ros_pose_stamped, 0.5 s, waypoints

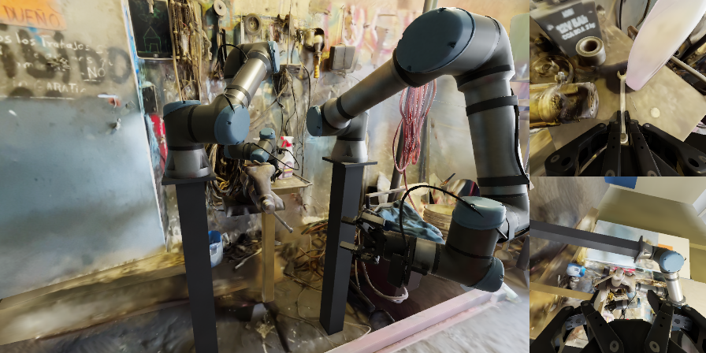R -312 -68 59, 79 61 0, -12 16 98, 88. L 352 -117 16, 40 -28 -87, -62 -79 -3, 9. Camera -775 323 394, 91 -31 -29, -33 -95 0
right_pose: {position: {x: -0.3121, y: -0.0675, z: 0.0592}, orientation: {x: 0.245, y: 0.664, z: 0.598, w: 0.376}}
right_gripper: {position: 0.0876}
left_pose: {position: {x: 0.3524, y: -0.1172, z: 0.0156}, orientation: {x: 0.914, y: -0.320, z: 0.240, w: 0.069}}
left_gripper: {position: 0.0094}

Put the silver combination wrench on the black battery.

right_pose: {position: {x: -0.3121, y: -0.0676, z: 0.0591}, orientation: {x: 0.245, y: 0.664, z: 0.599, w: 0.375}}
left_pose: {position: {x: 0.3836, y: -0.0882, z: 0.1522}, orientation: {x: 0.960, y: -0.119, z: 0.251, w: 0.016}}
left_gripper: {position: 0.0002}
